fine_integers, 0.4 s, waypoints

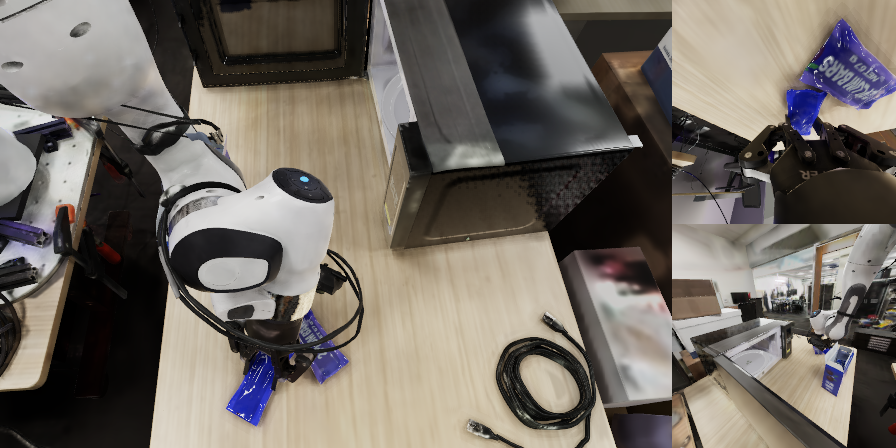R 448 -346 14, -25 -44 -86, 87 -49 0, 44. Camera 555 -446 705, 3 45 -89, 100 -6 0
44842,-34640,1425,24173,14148,-6598,4352

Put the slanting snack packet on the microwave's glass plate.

44608,-34880,2707,24161,14177,-6607,4272
